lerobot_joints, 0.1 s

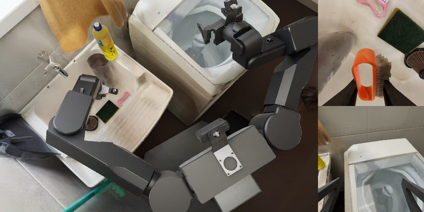R joints -100 50 76 -134 -44 -76 87, 538 -213 537, 93 3 -37, 5 -100 4, 99. L joints -81 -149 48 70 12 -51 -1, 659 285 156, 21 5 -98, -79 60 -14, 38. Torso joints 134. Base. Camera 219 173 1127, 22 -12 -97, -49 -87 0
{"right_j1.pos": -99.6, "right_j2.pos": 49.9, "right_j3.pos": 76.3, "right_j4.pos": -134.3, "right_j5.pos": -44.2, "right_j6.pos": -75.8, "right_j7.pos": 87.2, "right_grip.pos": 99, "left_j1.pos": -80.8, "left_j2.pos": -149.2, "left_j3.pos": 48.3, "left_j4.pos": 70.5, "left_j5.pos": 12.0, "left_j6.pos": -50.7, "left_j7.pos": -0.6, "left_grip.pos": 38, "t1.pos": 133.6, "forward.pos": 0.0, "left.pos": 0.0, "turn_left.pos": 0.0}

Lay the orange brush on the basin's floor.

{"right_j1.pos": -99.6, "right_j2.pos": 49.9, "right_j3.pos": 76.3, "right_j4.pos": -134.3, "right_j5.pos": -44.2, "right_j6.pos": -75.8, "right_j7.pos": 87.2, "right_grip.pos": 99, "left_j1.pos": -82.9, "left_j2.pos": -150.2, "left_j3.pos": 47.9, "left_j4.pos": 67.0, "left_j5.pos": 12.0, "left_j6.pos": -48.5, "left_j7.pos": 0.4, "left_grip.pos": 31, "t1.pos": 133.6, "forward.pos": 0.0, "left.pos": 0.0, "turn_left.pos": 0.0}
